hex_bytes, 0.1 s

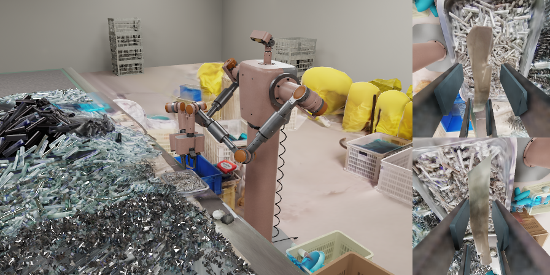R -105 771 1726, 7 97 -24, 97 -1 26, 26. L -82 755 1659, -3 100 -1, -93 -3 -38, 43. Camera 844, 0 34 94, 100 0 0

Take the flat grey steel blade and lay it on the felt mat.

800800800800800800FFF80080080080080080075E
